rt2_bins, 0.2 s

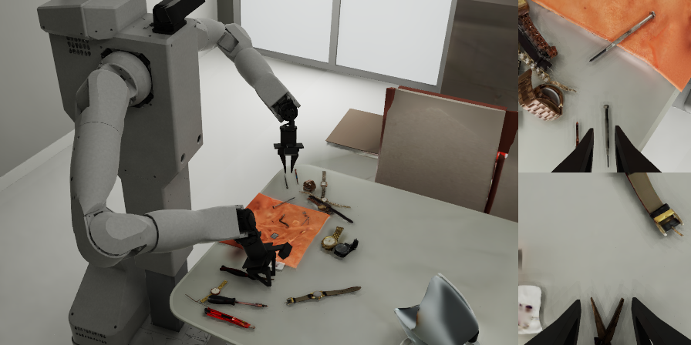R 473 -197 17, 42 2 -91, 5 -100 1, 45. L 369 281 72, 13 -31 -94, -92 -39 0, 19. Camera 910 -1437 1292, -29 77 -56, 93 35 0

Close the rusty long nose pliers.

0 130 128 128 128 128 128 125 128 128 128 128 128 128 198
